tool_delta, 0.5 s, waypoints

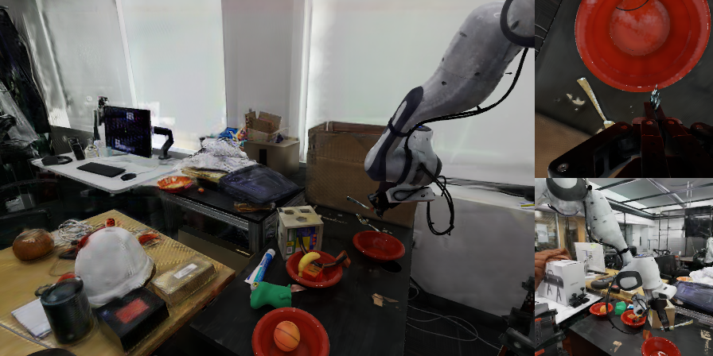R 406 439 825, -1 95 31, -100 1 -7, 3. Camera 604, 0 35 94, 100 -1 0

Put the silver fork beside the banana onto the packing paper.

R441459618501500508497
